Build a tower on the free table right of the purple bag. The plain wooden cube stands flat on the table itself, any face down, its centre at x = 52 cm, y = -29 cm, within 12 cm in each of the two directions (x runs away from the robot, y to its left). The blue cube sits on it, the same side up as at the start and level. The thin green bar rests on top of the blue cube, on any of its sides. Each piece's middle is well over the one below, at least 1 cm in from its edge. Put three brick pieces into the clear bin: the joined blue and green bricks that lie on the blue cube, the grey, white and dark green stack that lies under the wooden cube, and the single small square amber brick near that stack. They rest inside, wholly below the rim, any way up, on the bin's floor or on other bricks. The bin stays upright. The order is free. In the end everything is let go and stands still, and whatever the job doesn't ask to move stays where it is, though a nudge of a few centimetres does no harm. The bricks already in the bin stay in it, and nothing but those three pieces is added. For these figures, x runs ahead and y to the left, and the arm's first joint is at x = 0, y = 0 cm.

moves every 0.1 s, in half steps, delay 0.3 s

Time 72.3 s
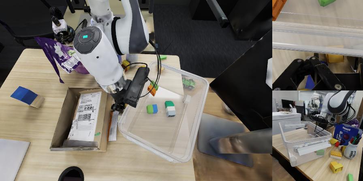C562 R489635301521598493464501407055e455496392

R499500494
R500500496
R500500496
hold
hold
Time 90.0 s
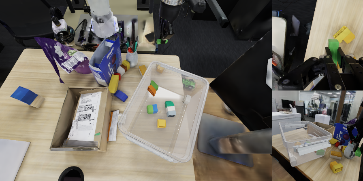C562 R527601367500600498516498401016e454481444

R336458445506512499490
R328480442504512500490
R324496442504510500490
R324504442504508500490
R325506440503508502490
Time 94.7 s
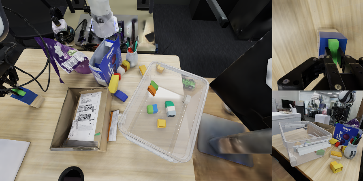C562 R383612306500600500470500405016e437492399

R500498500500502500521
R500498500500502500512
hold
hold
hold
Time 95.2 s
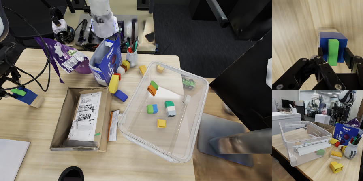C562 R383612306500600500469500405044e437492399

hold
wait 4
R502478501
R502458501
R500418500
R499388502
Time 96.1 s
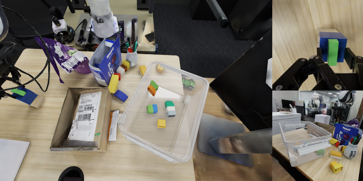C562 R383611306500600500469500405046e437492399

R498380503
R497386505
R496426507
R494466506501498506500
R493496503503498507500
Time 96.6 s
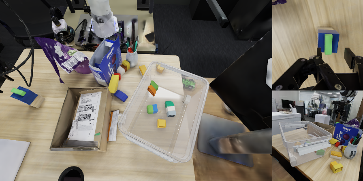C562 R384596305502600499468500405046e437489404

R492510502503498507500
R492512502504498505500
R492512502504498505500
R492512502
R494510501
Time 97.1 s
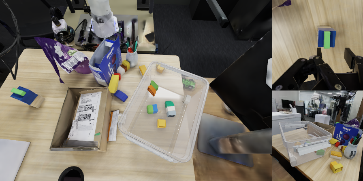C562 R384587306502600498468499405046e438487408

R497508498
R498504496
R498500496
R498498496
R498496496
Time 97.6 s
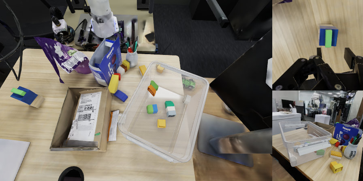C562 R383589307500600501469501405046e438488407

R498496496
R498498496
R499498497
hold
hold
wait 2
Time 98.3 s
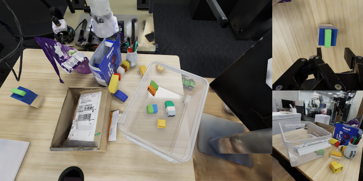C562 R383589306500600500469500405046e438488407

hold
hold
hold
hold
hold
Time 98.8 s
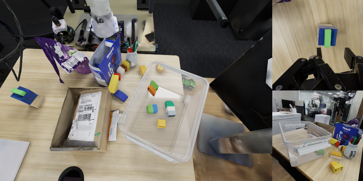C562 R383589306500600500469500405046e438488407

hold
hold
hold
hold
hold
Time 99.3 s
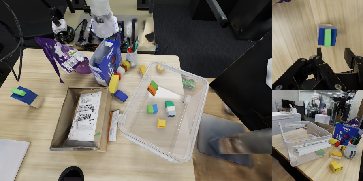C562 R383589306500600500469500405046e438488407

done
